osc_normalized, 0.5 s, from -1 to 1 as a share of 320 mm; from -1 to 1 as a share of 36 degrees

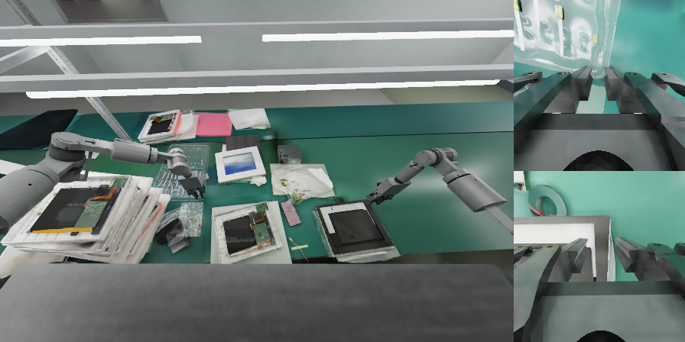R 516 -610 88, -1 1 -100, 13 -99 -1, 40. L 584 337 38, 0 0 -100, 20 -98 0, 17. Base. Camera 106 -1 889, 61 1 -79, 0 -100 -1

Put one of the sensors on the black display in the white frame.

[0.000, 0.000, 0.000, 0.000, 0.000, 0.000, -0.13, 0.001, -0.001, 0.009, -0.007, -0.006, 0.007, 0.57, 0.000, 0.000, 0.000]
